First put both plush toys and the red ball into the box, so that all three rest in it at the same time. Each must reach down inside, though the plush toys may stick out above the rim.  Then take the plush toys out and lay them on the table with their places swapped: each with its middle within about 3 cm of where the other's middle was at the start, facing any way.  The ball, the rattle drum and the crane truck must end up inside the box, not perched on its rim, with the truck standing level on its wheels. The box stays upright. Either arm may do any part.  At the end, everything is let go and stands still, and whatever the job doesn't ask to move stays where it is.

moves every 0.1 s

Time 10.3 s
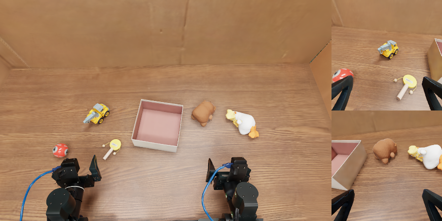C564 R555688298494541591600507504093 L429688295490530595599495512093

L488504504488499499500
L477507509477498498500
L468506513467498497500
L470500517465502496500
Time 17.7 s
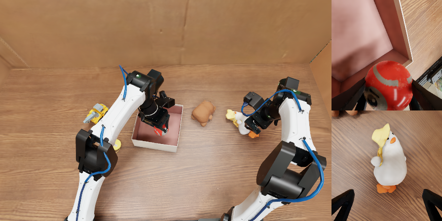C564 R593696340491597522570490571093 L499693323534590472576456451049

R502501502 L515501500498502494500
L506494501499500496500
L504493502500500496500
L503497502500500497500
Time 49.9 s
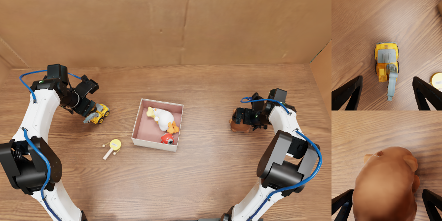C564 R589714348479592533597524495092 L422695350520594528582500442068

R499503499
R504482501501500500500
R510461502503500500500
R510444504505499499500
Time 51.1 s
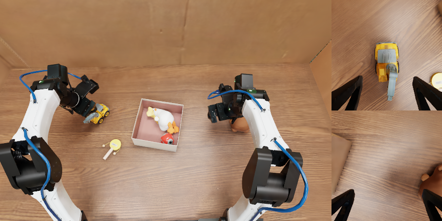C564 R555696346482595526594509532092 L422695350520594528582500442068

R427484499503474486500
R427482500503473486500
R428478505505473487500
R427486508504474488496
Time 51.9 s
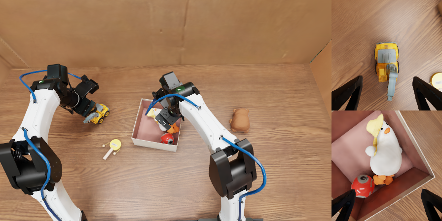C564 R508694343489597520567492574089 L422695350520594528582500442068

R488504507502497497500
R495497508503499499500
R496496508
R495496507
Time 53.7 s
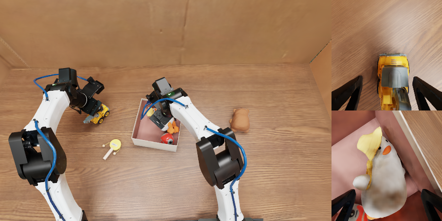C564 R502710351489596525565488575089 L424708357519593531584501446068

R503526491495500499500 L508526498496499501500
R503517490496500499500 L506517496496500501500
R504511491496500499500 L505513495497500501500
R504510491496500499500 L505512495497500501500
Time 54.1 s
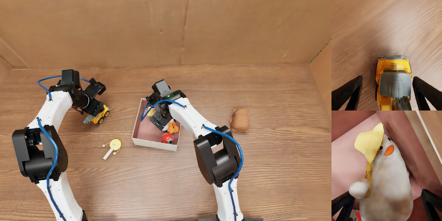C564 R501712351489596525564488575089 L425711358519593531584501446068

R504510491496500499500 L505512495497500501500
R504510491496500499500 L505511495497500501500
R504509491497500499495 L504510496497500501495
R503506494497500499495 L502507497498500501495
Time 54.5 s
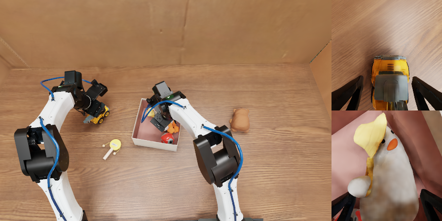C564 R502715349490597523564489576086 L426713357518594529584500446064

R502502497499500500490 L500504498499500501490
R500500500500500500490 L500501499500500500490
R501500499500500500490 L500499500500500500490
R500499500500500500490 L500499500500500500490
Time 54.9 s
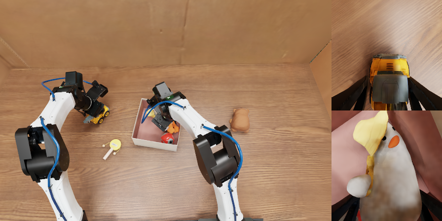C564 R503715348490597522564489576071 L426714356518594528585500447049

R500499500500500500490 L500499500500500500490
R500499500500500500490 L500499501500500500490
R500499500500500500490 L499499500500500500490
R500499500500500500490 L499500500500500500490
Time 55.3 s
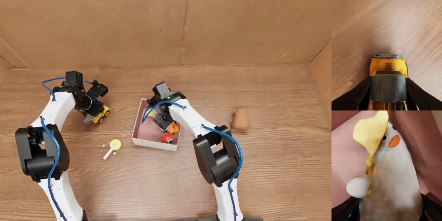C564 R503715348490597522564489576063 L426714357518594528585500447043

R500499500500500500495 L498500499500500500490
R500499500500500500495 L498500499500500500495
R500499500500500500495 L499500499500500500495
R496486503502500502505 L499500499500500500495
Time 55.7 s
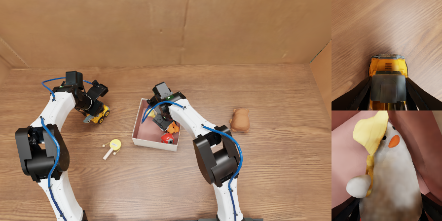C564 R503715348491597522564489576063 L426714357518594528585500447043

R491473507504500503500 L499500499500500500505
R488463507505500503500 L500478502503500501500
R485454509507500503500 L500457505505501501500
R485445508507500504500 L510445504506500501500
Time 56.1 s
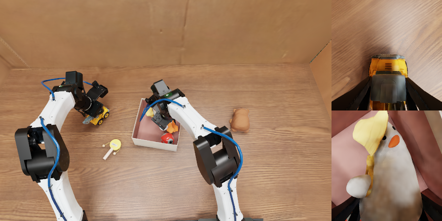C564 R501711347492598519563490577063 L426713354518595524585497447043

R488437508508501503500 L521434508509500500500
R492428509509502504500 L539433508510500500500
R494422509509502504500 L553437505510499499500
R505423510509504505500 L558446501507498499500
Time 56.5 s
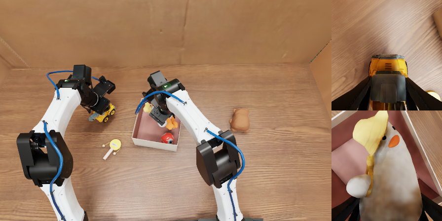C564 R500696346492598518563491577063 L439702353518595524583499445043

R515429513510506506500 L557453498505496499500
R539453511507510505500 L554452499505495499500
R561473510504513504500 L554449500506494499500
R576487509502515502500 L556446502508494498500
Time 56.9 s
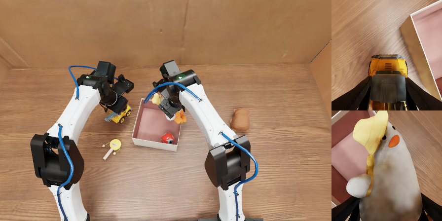C564 R510687348492598520569491572063 L455696350516596521583498444043

R577496509502514501500 L558448502509494498500
R571507509504513501500 L559456499508494498500
R567514508505512501500 L560463499506494498500
R556523505504509501500 L561475498504493498500
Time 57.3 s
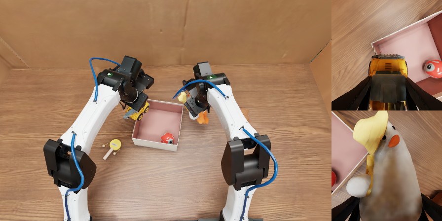C564 R538696353497598520581491557063 L478684348517595526584500445043

R545529504504507501500 L561486498504493498500
R530529502504503502500 L559497497503493498500
R521528501503501502500 L558501496503494498500
R511514501 L547505499503494498500
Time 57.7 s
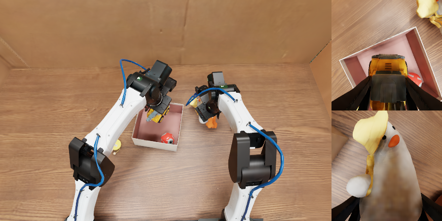C564 R549708353497597522584490553063 L499686345516595526585500447043

R506504502 L536507500503495498500
R502498503 L519500504503495498500
R502498503 L509492507504496498500
R502498503 L505486508505497497500
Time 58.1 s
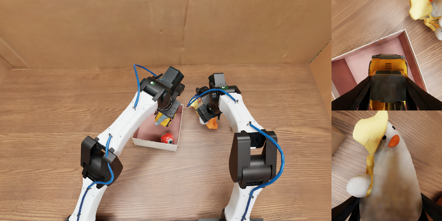C564 R549708353497597522584491554063 L504691344514596525586500449043

R502498503 L505485507505498497500
R502498502 L505486507504498497500
R502498502 L505486506504498498500
R501497501 L504488505504499498500
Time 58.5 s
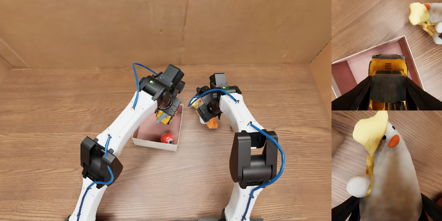C564 R550709353496597523584491553063 L505688346516595529587500450043

R500497501 L502495502
R500497501
R500498501 L501499499
R500498501
R500498501
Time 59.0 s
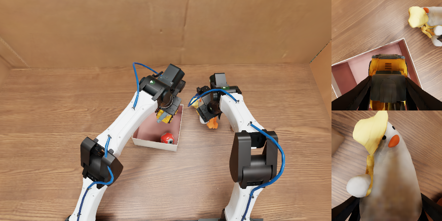C564 R550709353496597523584491553063 L506688346516594530587501451042

R500498500
R500498500
R500498500
R500498500
R500498500 L500498499
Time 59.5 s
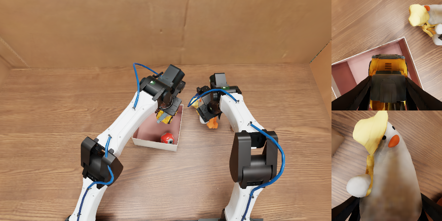C564 R550709354496597523584491553063 L505688346516594529587501451042

R500498500 L500497500
L500496500
L500496500
L500496500
R500498500 L500496500
L500497500
L500497500
L500497500
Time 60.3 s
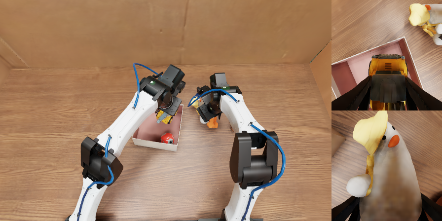C564 R550708354496597524584491553063 L505688346516594529587501451042

L500497500
L500497500
R501505500500505500500 L502511499501499499500
R501509499499509500500 L504527498502498498500
R502512499499511500500 L502541496
R502513499499511500500 L498550494497498501500
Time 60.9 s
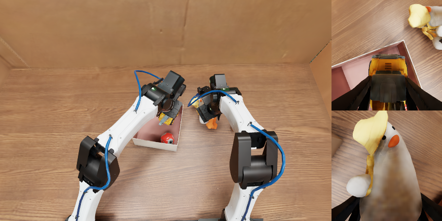C564 R550710354496597525587491548063 L507696347518593533587500451042

R502515499499509500500 L497549497497499502500
R502516498498507499500 L497544498497499501500
R501515498498505499500 L499538500
R501516498498503499500 L498538500497499502500
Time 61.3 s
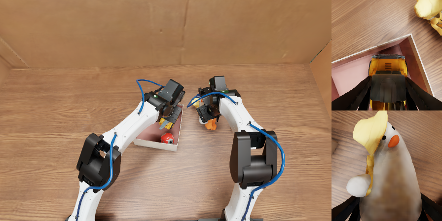C564 R550712354496597526590492543063 L508705347519592534587500451042

R501515498497503499500 L498532499496499502500
R501513498497502499500 L497529497495499503500
R501512498497502499500 L496528497495499503500
R501512498497502499500 L496528497495499503500
R501512498497502499500 L496528497495499503500
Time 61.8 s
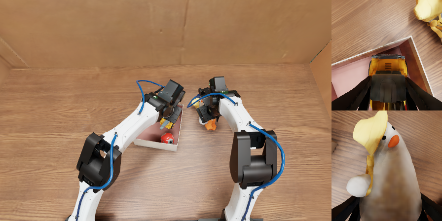C564 R550712354496597526590492543063 L508706347520592535587500451042

R501512498497502499500 L496528496495499503500
R501512498497501499530 L496525497495499503518
R501511498497501499530 L497517498497499502518
R501508499498500499517 L498506500499500501510
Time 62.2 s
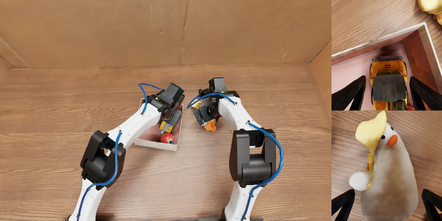C564 R551714353498597524591492542092 L507712346517593531588500452059

R501504500
hold
hold
R498474503503500500500 L499491498501500499500
R496448505505499500500 L498480497
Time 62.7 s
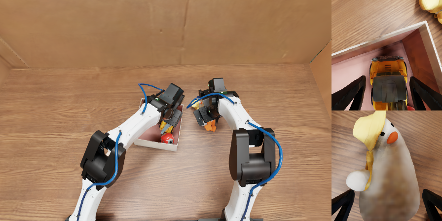C564 R551715353498597523591492541092 L507712346517594531588500452059

R498430505507500500500 L498462496503500498500
R500417508510500500500 L499442497505500496500
R512433483508500500500 L496428500507500494500
R525457458504500500500 L492422503507499493500
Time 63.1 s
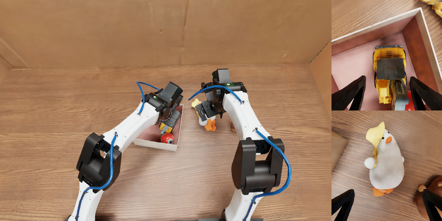C564 R552698349499597524591491541092 L504705342515595528588500452059

R530473444 L474442490501500497500
R530480445 L455466477495501501500
R516483467502497501500 L439483469491502504495
R504485483502496501500 L434491465490504506495
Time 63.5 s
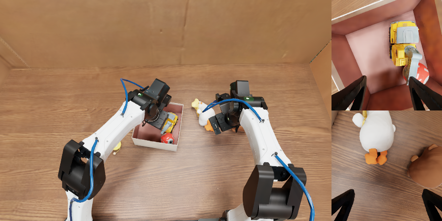C564 R563694335501597522592490539092 L489699333510598519588501453056

R497489493502496502500 L434490465490505506490
R496492494501496502500 L435487465491506506491
R497492494501497502500 L435484467492506505490
R497492494501497502500 L434484467492507505493
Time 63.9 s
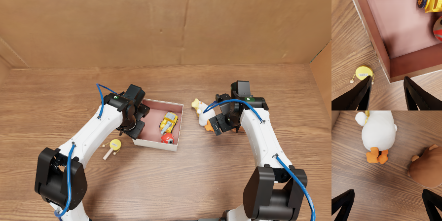C564 R562693334500598522591491541092 L466698320500600503588501452042

R498492496 L434488466492507504492
R499493498 L434494466492507504495
R499497498 L445502471495506503500
L455509477498506502500
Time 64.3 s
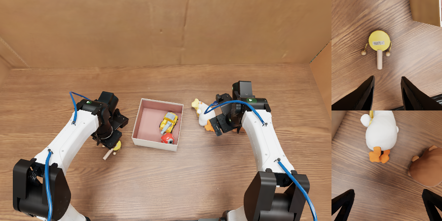C564 R562691333498597524590491542092 L446700309496600491587499450036

L474504487500506501500
L487496495502505500500
L496491501504504499500
L498491501504502499500
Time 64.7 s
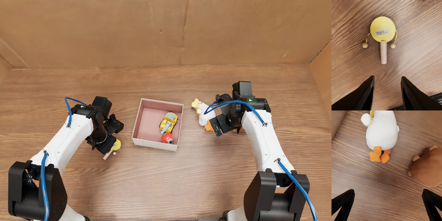C564 R562691333498597523590492542092 L442702306495599489585498447036

L497491501504501499500
L498491501504501499500
L498492502503500499500
L499496501
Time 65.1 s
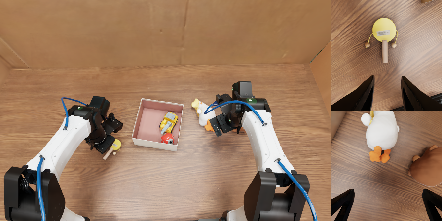C564 R562691333498597523590492542092 L441700306496600493584500446036

hold
hold
hold
L499513500
L497527501500499501500
